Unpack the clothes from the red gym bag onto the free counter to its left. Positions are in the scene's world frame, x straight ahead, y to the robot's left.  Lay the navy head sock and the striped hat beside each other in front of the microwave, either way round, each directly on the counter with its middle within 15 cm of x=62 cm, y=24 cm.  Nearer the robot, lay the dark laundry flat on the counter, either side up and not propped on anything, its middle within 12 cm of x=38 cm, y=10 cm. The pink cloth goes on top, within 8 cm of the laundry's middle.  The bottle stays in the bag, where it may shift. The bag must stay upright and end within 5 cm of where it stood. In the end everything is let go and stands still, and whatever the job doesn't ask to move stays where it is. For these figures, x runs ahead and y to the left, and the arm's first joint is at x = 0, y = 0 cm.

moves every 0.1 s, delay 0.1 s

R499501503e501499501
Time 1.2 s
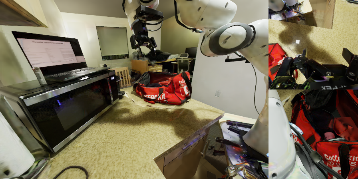C522 R519507371523589461418496443088e595496360

R498503511501499502500e504496503
R496506525501498505500e508493506
R496509541502497508500e514488510
R497513558503495510500e520482512
R500516573505493513500e527474513
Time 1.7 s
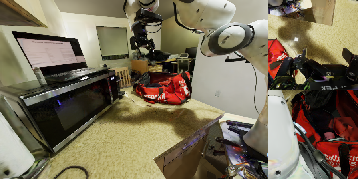C522 R518509377519591462419493441088e596496362

R506517585507491514500e534466512
R518516591508488513500e540461510
R529516594510486512500e543458508
R538517592511484510500e544457503
R546518589512483508500e545457499
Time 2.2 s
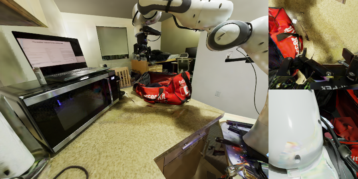C522 R519517413505596474428485432088e605490369

R554519585513482506500e545458495
R560519579514482504500e544459492
R564518570513483502500e542461489
R563515558512484501500e539464486
R558512545510486500500e534468485
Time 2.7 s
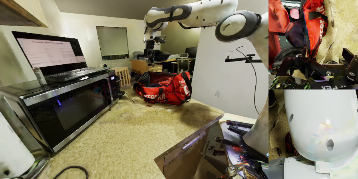C522 R537525451499600492445493417088e618481372

R548509531508488499500e528473485
R535506517506491498500e521479486
R522503505504493498500e515483487
R513501498503495499500
R509500496502497499500
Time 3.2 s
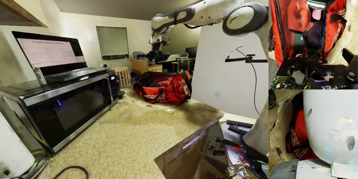C522 R548528460499600498453498412088e624476370

R508499497502498499500
R507499498
R506499498
R505499498
R503499497
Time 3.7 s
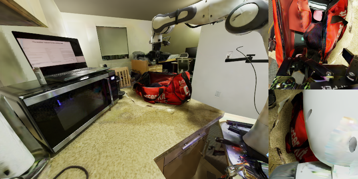C522 R549528460500600499454499411088e625475369

R501499498
hold
hold
hold
R499501502
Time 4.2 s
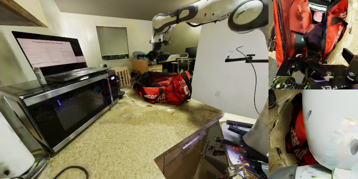C522 R550528459500600500455500411088e626473368

R499501502
hold
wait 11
R499514505
R498530509
R498550513
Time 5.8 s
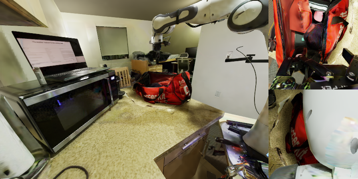C522 R549529460500600500455500411088e625474369

R499565514
R500575513499498500500
R501578511
R502576507
R503573504
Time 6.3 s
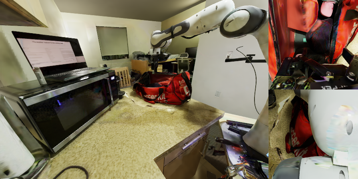C522 R548554467500600501455500410088e623479373

R503563499
R504555497
R504544495
R505537494
R505529494
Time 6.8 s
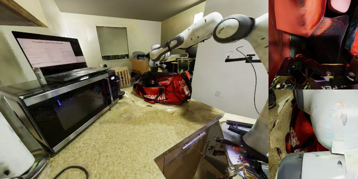C522 R547577469500600500456500410088e620483377

R505524494
R504515494
R504508495
R504503495
R505501495
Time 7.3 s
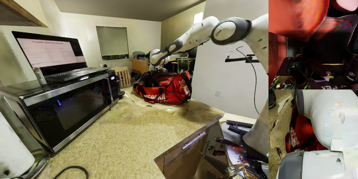C522 R547585469500600500456500410088e619485378

R505500495
R505500495
R505500495
R504499495
R503498496
R502497496
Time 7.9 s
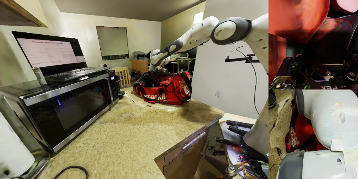C522 R548585468500600500456500410088e620485378

R501497497
R500498499
hold
hold
hold
